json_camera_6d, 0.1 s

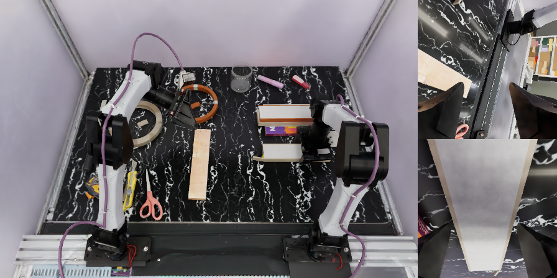R 337 46 1056, 10 53 84, 0 85 -53, 86. L -52 -46 922, 88 42 21, 26 -6 -96, 62. Camera 949, -2 -52 -85
{"right": {"position": [0.337, 0.046, 1.056], "rotation": [0.995, -0.056, -0.083, 0.004, 0.849, -0.529], "gripper": 0.086}, "left": {"position": [-0.052, -0.046, 0.922], "rotation": [0.396, -0.904, 0.161, 0.256, -0.060, -0.965], "gripper": 0.062}}

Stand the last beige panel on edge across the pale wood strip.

{"right": {"position": [0.336, 0.046, 1.057], "rotation": [0.995, -0.056, -0.083, 0.004, 0.845, -0.534], "gripper": 0.046}, "left": {"position": [-0.052, -0.046, 0.922], "rotation": [0.396, -0.904, 0.161, 0.256, -0.059, -0.965], "gripper": 0.062}}
